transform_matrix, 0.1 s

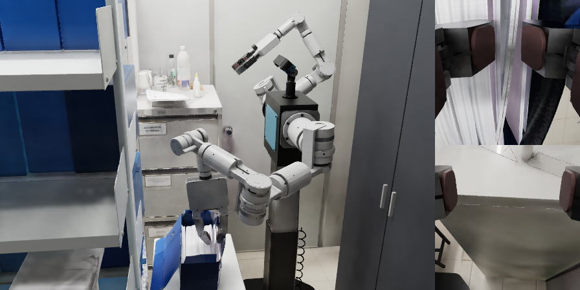R 174 -513 760, 78 1 -63, 1 -100 0, 101. L 387 374 223, -10 1 -100, -99 7 10, 25. Camera 517 1777 1149, -10 -93 -34, -99 10 0
right matrix: 0.630 0.013 0.777 0.174 0.006 -1.000 0.011 -0.513 0.777 -0.002 -0.630 0.760; gripper: 0.101
left matrix: -0.075 -0.992 -0.099 0.387 -0.997 0.074 0.009 0.374 -0.002 0.100 -0.995 0.223; gripper: 0.025

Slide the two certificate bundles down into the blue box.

right matrix: 0.630 0.012 0.777 0.173 0.006 -1.000 0.011 -0.510 0.777 -0.003 -0.630 0.760
left matrix: -0.075 -0.992 -0.101 0.387 -0.997 0.074 0.010 0.373 -0.002 0.102 -0.995 0.224; gripper: 0.033
